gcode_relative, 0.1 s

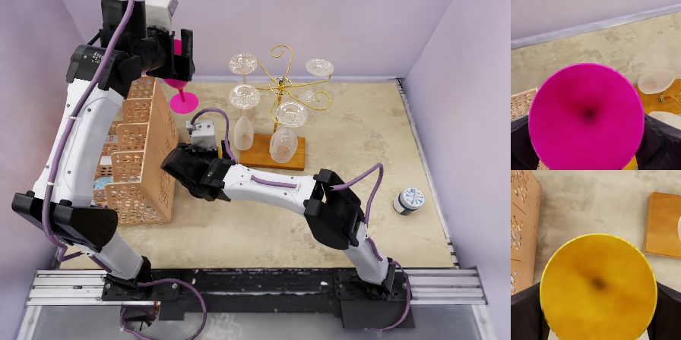R 321 139 131, 86 7 -50, 7 -100 -1, 81. L 439 194 373, 83 -21 -52, -24 -97 0, 82. Camera -112 9 859, 48 0 -88, 0 -100 0

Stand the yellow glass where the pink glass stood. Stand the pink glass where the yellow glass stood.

T1 G91 G1 X0.0 Y0.0 Z0.0 A0.0 B0.0 C0.0 S65.1
T2 G91 G1 X0.0 Y0.0 Z0.0 A0.0 B0.0 C0.0 S64.6
